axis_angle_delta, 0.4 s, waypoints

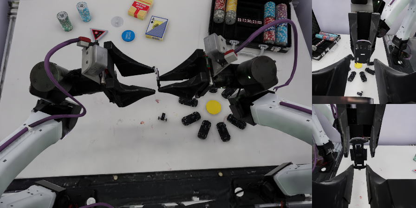R 242 -8 272, -2 98 20, 100 2 1, 27. L 242 29 292, 3 -99 15, -100 -2 3, 47. Camera -24 28 803, 37 -2 -93, -7 -100 0

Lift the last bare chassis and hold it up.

right position: 0.0 0.0 -0.2; rotation: 0.52 0.82 0.23 0.3; gripper: 1.6
left position: 0.2 -0.1 0.1; rotation: -0.03 -0.97 -0.23 1.6; gripper: 4.7
